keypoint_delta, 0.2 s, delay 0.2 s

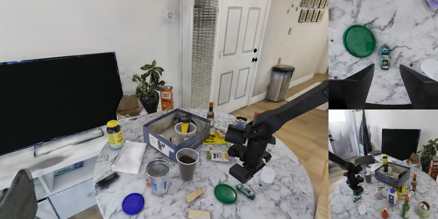R 299 525 444, -1 100 3, 81 0 58, 45. Camera 604, -2 44 90, 100 5 0

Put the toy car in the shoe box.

R495551505501500491507500498
